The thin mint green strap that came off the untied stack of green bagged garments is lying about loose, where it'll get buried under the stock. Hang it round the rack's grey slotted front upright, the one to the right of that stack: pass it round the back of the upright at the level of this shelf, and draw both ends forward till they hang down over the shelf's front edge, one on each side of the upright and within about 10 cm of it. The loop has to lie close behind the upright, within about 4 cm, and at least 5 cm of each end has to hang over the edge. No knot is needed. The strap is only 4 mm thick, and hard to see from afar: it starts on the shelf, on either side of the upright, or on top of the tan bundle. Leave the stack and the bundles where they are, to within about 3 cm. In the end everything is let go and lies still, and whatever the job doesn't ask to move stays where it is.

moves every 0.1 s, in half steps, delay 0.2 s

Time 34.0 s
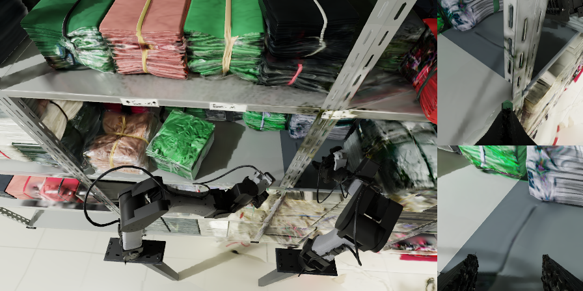C556 R602710376457543579589504546050 L550704346574540554559500419002

R460502524507464505500 L532500593509516487498
R460502522505464506500 L529500587509518487498
R460502518505466506500 L527500582509520487498
R460504516503466508500 L531502581509522487498
R459506514501466510500 L537504581509522489498
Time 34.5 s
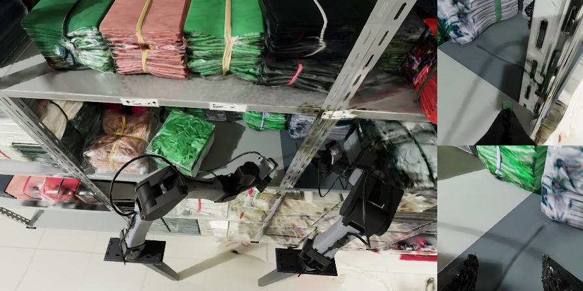C556 R598711382444540573579500561050 L554707365578536551555499416002

R459506514501464510500 L540504578509524489498
R457506513499464510500 L548506573509524491498
R455504511499464512500 L552510569507524493498
R454506507499466512500 L553520565504524496498
R451508509497462514500 L548532557500524500498
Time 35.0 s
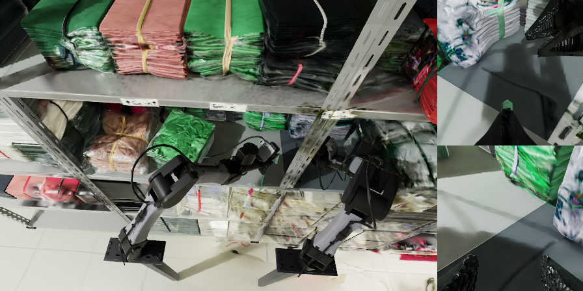C556 R595713388433540563567497574050 L563706382586527544546498411002

R449510511497460514500 L542540554498522504498
R445510514496456515500 L533546545497518506498
R443510508496456517500 L524548536497516508498
R432512501492468517500 L514548523497514508498
R427512494490480519500 L508546515497510508498
